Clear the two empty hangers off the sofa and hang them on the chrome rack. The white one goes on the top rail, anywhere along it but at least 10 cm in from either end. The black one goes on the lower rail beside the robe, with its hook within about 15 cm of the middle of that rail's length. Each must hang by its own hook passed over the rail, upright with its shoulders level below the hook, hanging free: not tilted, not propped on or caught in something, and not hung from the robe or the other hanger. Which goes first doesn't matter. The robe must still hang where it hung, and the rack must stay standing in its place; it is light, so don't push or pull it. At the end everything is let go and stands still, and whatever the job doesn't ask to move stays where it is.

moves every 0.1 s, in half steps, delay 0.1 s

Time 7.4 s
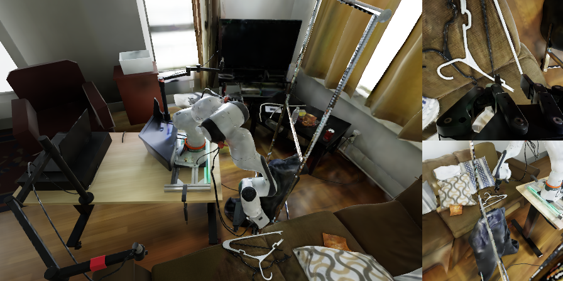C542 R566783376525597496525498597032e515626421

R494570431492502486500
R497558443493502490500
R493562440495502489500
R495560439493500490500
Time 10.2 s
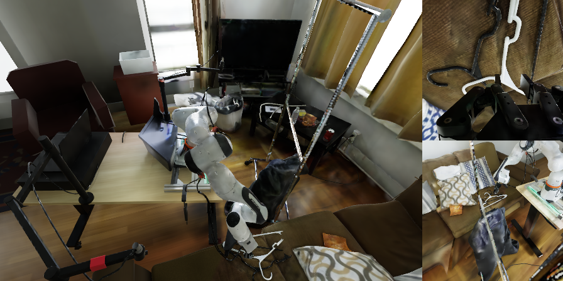C542 R560807356538592490527500596032e497656404

hold
R496516500
R493534499
R490550498502498499500
R488562497
R489560496
R491554495
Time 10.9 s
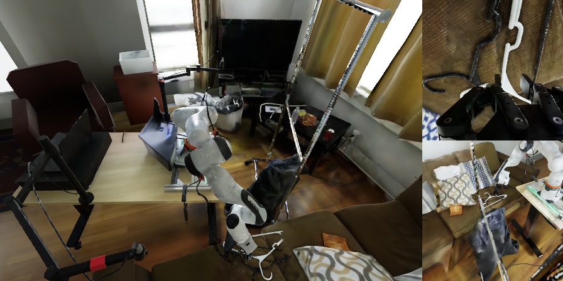C542 R560812356538592490526499596032e497661404

R495542493
R497532493
R498524494
R498518494
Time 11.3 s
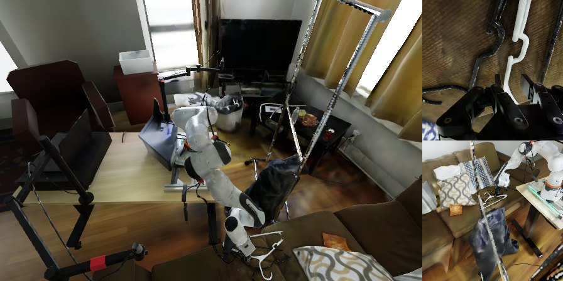C542 R559818356538592490527499596032e497667404

R498512496
R499508498
R499504498502500499468
R500504500502498499468
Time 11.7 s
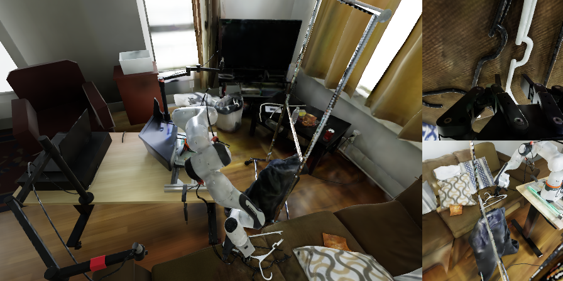C542 R559820355538592490527499596030e497669404

R498502501502498499471
R499502503502498499481
R499502503502500499490
R498500501502500499494
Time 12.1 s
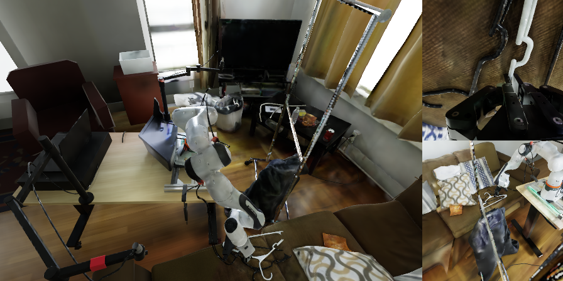C542 R559820355538592490526499596006e497669404

R496500502502500499494
R496500502502500499494
hold
R497500503
